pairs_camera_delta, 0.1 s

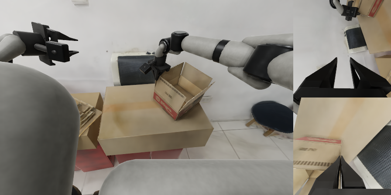R 55 -104 646, -8 71 70, -63 -58 51, 2. L -243 -173 397, 52 -31 80, -18 87 46, 34. Base. Camera 548, 1 -71 -70

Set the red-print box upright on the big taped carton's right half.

R: position x=-2 y=+1 z=-1 rotation rx=+0.1 ry=+0.0 rz=+0.0 grip=-2 | L: position x=+1 y=+1 z=+0 rotation rx=-0.1 ry=+0.1 rz=+0.0 grip=+1 | base forward=+0 left=+0 turn_left=+0.0
